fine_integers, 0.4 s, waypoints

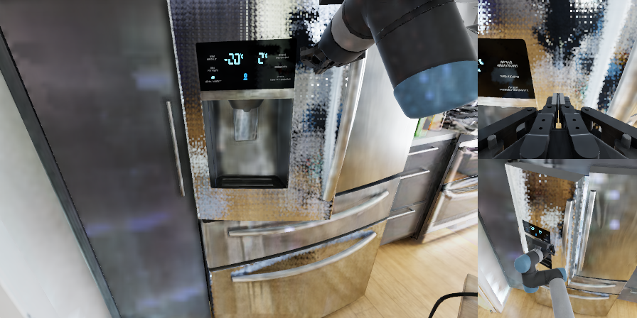R 437 168 465, 86 -28 -42, -30 -95 0, 1. Camera -29 509 507, 86 -26 -43, -31 -95 -4
43658,16804,46509,24869,-3804,15851,115

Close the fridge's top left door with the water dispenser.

45939,16058,46109,24843,-3834,15920,0
